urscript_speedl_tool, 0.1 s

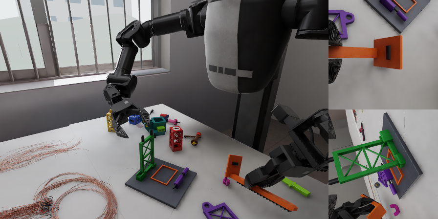R -89 338 615, 56 31 -77, 83 -27 49, 83. L 245 398 420, -40 85 34, 91 32 26, 18. Camera 479, 0 38 93, 100 -1 0

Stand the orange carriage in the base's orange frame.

speedl(in_tool([0.077, 0.036, -0.102, 0.74, -0.42, 1.23]), a=5) # right
rq_move(28) # right
speedl(in_tool([0.103, -0.247, 0.066, -0.05, -0.73, 0.91]), a=5) # left
rq_move(247) # left
